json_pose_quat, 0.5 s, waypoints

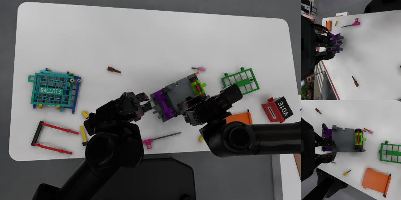R 378 -66 76, 8 -3 -100, -89 -44 -6, 16. L 415 67 100, 27 -55 -79, 90 44 1, 5. Camera 300 194 843, 15 -18 -97, -3 -98 18
{"right": {"position": [0.378, -0.066, 0.076], "rotation": [0.010, -0.848, 0.528, -0.040], "gripper": 0.016}, "left": {"position": [0.415, 0.067, 0.100], "rotation": [0.276, 0.504, 0.801, -0.167], "gripper": 0.005}}

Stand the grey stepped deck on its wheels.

{"right": {"position": [0.379, -0.081, 0.132], "rotation": [0.208, -0.815, 0.512, -0.176], "gripper": 0.000}, "left": {"position": [0.420, 0.062, 0.113], "rotation": [0.358, 0.564, 0.731, -0.141]}}
